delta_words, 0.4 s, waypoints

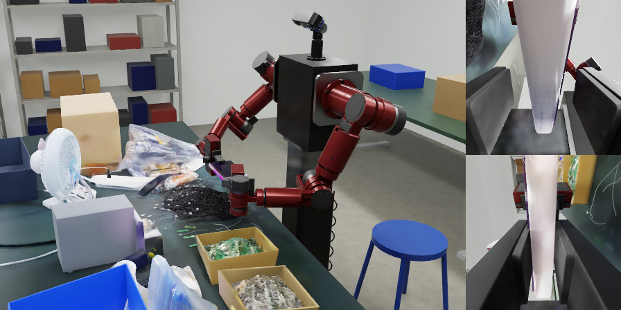R -48 709 1842, 34 0 -94, 0 100 0, 14. L 14 709 1706, -2 0 100, 0 -100 0, 44. Camera 884, 0 34 94, 100 0 0

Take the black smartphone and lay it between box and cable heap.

R right 0 tipaway 0 close 14 L away 2 tipaway 0 close 8
